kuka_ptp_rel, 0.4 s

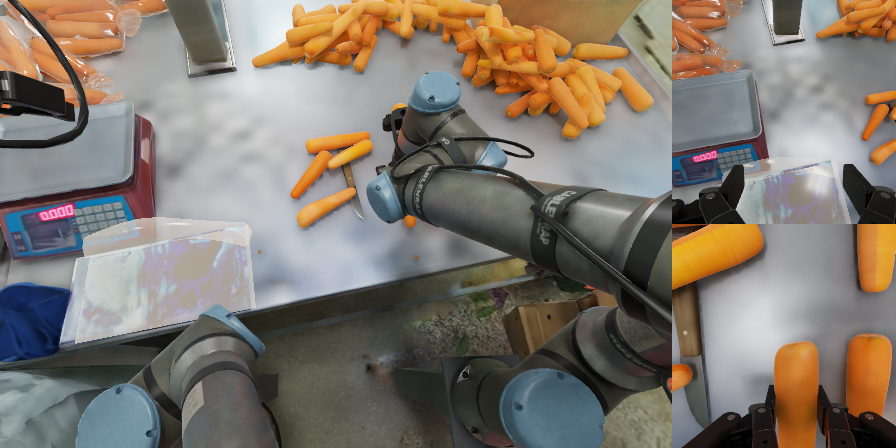R joints -59 -104 -123 -43 90 21, 477 -170 43, 4 0 -100, 17 -99 0, 36. L joints -46 -54 -110 -85 73 41, 373 364 431, 47 1 -88, 0 -100 -1, 87. Camera 76 1 752, 39 -1 -92, -3 -100 0

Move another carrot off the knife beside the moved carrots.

R: PTP_REL {A1 0.08, A2 -2.39, A3 -1.05, A4 3.45, A5 0.01, A6 0.09}
R: GRIP(5.2)
